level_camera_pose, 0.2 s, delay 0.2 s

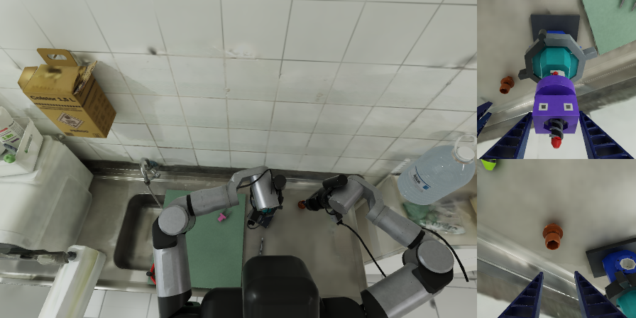R 279 1047 374, -17 96 21, -79 0 -61, 39. L 102 964 366, 12 97 23, -87 -1 50, 57. Camera 1170, -1 88 48, 100 1 0
R570762343483596521421500439039 L525741342512597523413499550057

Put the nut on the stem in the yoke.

R570765344484596521419499442039 L525741342512596523413499550058
